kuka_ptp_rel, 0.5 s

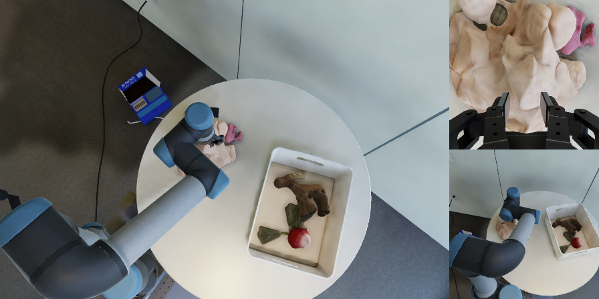R joints -187 -82 112 -120 -90 -39, 511 70 144, 0 0 -100, 52 -85 0, 35. Camera 302 -170 1263, 20 15 -97, 59 -81 0

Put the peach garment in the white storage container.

PTP_REL {A1 -0.03, A2 0.82, A3 1.29, A4 -2.43, A5 0.00, A6 -0.03}
GRIP(0.0)
